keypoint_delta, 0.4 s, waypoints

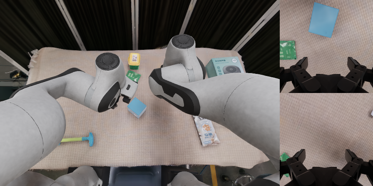R 152 698 321, 4 100 1, 43 -1 -90, 85. L -91 698 250, -1 100 2, -40 1 -92, 85. Camera 853, 1 93 36, 100 -1 0

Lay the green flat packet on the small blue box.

R344562591459505461544495521 L320473492539498485465501502
